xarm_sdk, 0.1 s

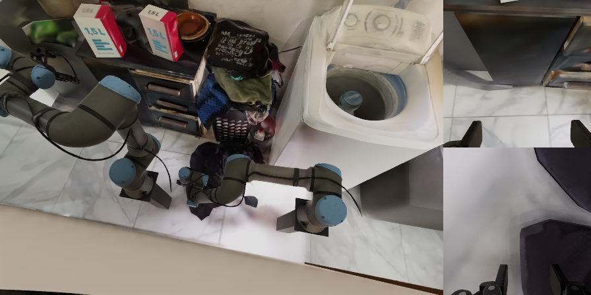R 153 307 57, -1 8 -100, 10 -99 -8, 45. L 374 826 866, 48 -1 -88, -2 -100 1, 88. Camera -210 -33 1681, 41 8 -91, 18 -98 0
right.set_servo_cartesian([153.4, 307.0, 56.9, -175.6, -0.1, 6.0])
right.set_gripper_position(440)
left.set_servo_cartesian([374.4, 826.4, 865.9, 179.7, -28.6, -0.7])
left.set_gripper_position(850)

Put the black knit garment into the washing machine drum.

right.set_servo_cartesian([151.7, 307.7, 55.1, -176.2, 0.2, 6.0])
right.set_gripper_position(437)
